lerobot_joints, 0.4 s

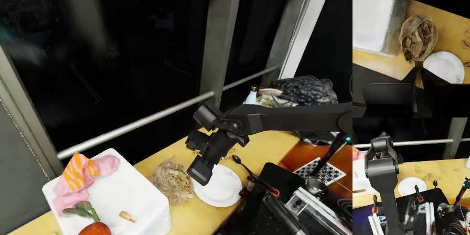R joints 1 111 83 -41 -6 -13, 443 28 246, 36 11 -93, 27 -96 -1, 6. Camera 230 356 698, 58 -59 -56, -70 -72 3
{"j1.pos": 1.3, "j2.pos": 111.1, "j3.pos": 82.8, "j4.pos": -40.7, "j5.pos": -5.9, "j6.pos": -13.3, "grip.pos": 7}

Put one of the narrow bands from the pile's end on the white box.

{"j1.pos": 16.7, "j2.pos": 122.0, "j3.pos": 100.0, "j4.pos": -46.3, "j5.pos": -0.2, "j6.pos": 1.4, "grip.pos": 1}
